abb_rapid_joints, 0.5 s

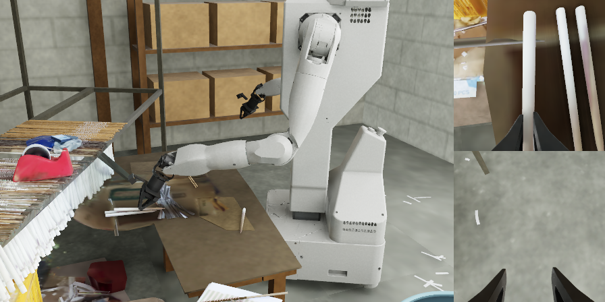R joints 33 -47 -23 82 -59 -34 -4, 363 -755 135, 52 -27 -81, -46 -89 0, 41. L joints 13 15 -9 -68 41 40 -29, 665 337 59, 52 19 -83, 34 -94 -1, 9. Torso joints -538. Base. Camera 121 1944 900, 12 -93 -34, -99 -12 0
T_ROB_R: MoveAbsJ [33.3,-46.7,-23.5,81.9,-59.4,-34.0,-4.2], vmax, fine, tool0;
T_ROB_R: g_MoveTo 40.7;
T_ROB_L: MoveAbsJ [12.9,14.8,-9.3,-67.8,40.7,40.5,-29.4], vmax, fine, tool0;
T_ROB_L: g_MoveTo 8.8;
Set_torso [-537.5];
Set_base [0.0,0.0,0.0];

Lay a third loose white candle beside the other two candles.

T_ROB_R: g_MoveTo 42.1;
T_ROB_L: MoveAbsJ [19.0,11.1,-8.5,-57.1,40.2,35.4,-31.0], vmax, fine, tool0;
T_ROB_L: g_MoveTo 0.0;
Set_base [0.0,0.1,0.0];
